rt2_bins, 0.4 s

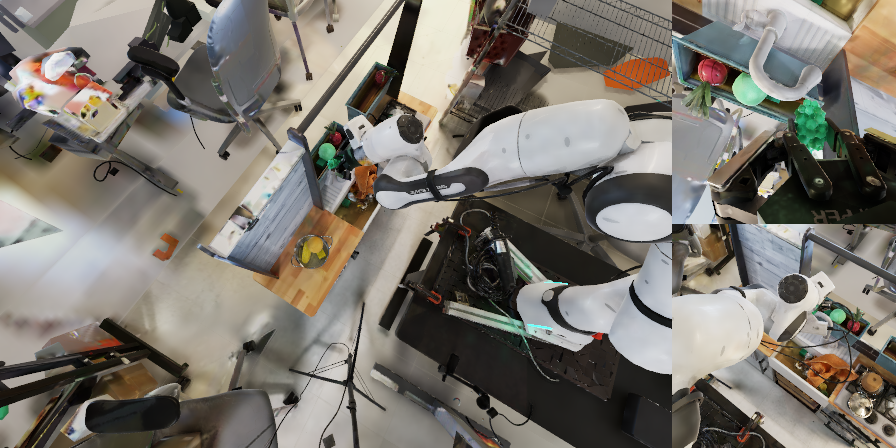R 785 -41 380, 52 7 -85, -41 90 -17, 37. Camera 558 315 1152, 14 -22 -96, -85 -53 0

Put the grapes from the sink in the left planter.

0 163 125 112 148 133 100 255
